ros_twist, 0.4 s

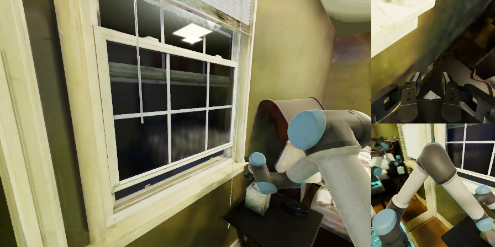R 624 -378 174, 30 -60 -74, -76 -62 19, 35. Camera 228 541 718, 75 -63 -20, -64 -77 0

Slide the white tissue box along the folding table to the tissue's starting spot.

twist: {linear: {x: -0.041, y: 0.028, z: -0.026}, angular: {x: 0.00, y: 0.00, z: -0.04}}
gripper: {position: 0.035}
